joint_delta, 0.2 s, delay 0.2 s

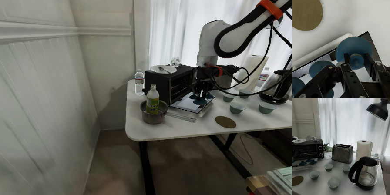R joints 17 14 18 -128 -8 137 36, 423 303 128, -7 -6 -100, -12 99 -5, 27. Camera -75 690 433, 86 -16 -48, -17 -98 1

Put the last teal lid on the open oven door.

R528591484570449489557473
